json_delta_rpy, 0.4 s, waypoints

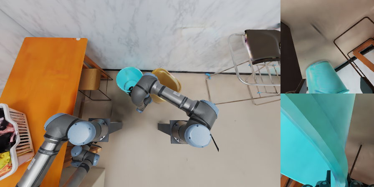R 427 158 321, 28 70 -66, -93 2 -37, 24. L -50 479 372, 74 -13 -65, 47 80 37, 88. Camera 67 1 1514, 27 0 -96, 2 -100 0

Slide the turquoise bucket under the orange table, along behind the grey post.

{"right": {"position": {"x": -172.3, "y": -8.5, "z": 1.0}, "rotation": {"roll": 0.3, "pitch": -0.1, "yaw": 29.0}, "grip": 0.00}, "left": {"position": {"x": -0.1, "y": 0.1, "z": -0.2}}}
